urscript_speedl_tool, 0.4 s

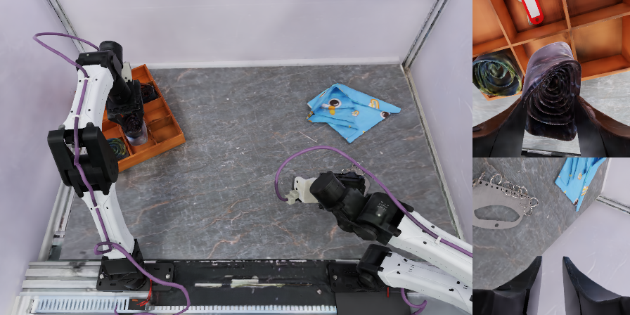R 250 781 368, 6 62 78, 8 -78 62, 22. L -336 812 585, -5 97 22, 98 1 21, 48. Camera 955, -3 87 49, 100 4 0

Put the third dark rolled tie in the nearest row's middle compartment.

speedl(in_tool([0.000, 0.000, 0.000, 0.00, 0.00, 0.00]), a=5) # right
rq_move(191) # right
speedl(in_tool([-0.003, -0.005, 0.026, 0.00, 0.00, 0.00]), a=5) # left
rq_move(132) # left
